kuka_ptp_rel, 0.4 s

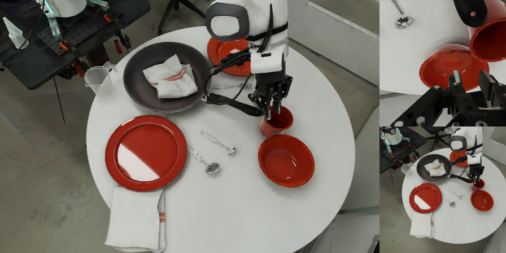R joints 17 62 -15 -65 -2 153 32, 868 90 155, 46 -13 -88, 29 96 1, 30. Camera 922 -329 741, -30 35 -89, 75 67 1

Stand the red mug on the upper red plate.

PTP_REL {A1 0.14, A2 0.08, A3 -0.12, A4 -0.03, A5 -0.55, A6 0.10, A7 0.66}
GRIP(30.2)
